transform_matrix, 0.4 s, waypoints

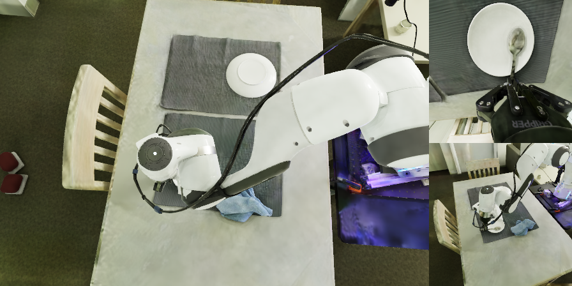R 781 134 26, 13 -3 -99, 19 98 0, 12. Camera 607 247 838, 2 -27 -96, -100 -8 0
matrix: -0.973 0.186 0.134 0.781 0.184 0.982 -0.029 0.134 -0.137 -0.004 -0.991 0.026; gripper: 0.012

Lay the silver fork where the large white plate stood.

matrix: -0.973 0.187 0.134 0.784 0.184 0.982 -0.028 0.135 -0.137 -0.003 -0.991 0.067; gripper: 0.000
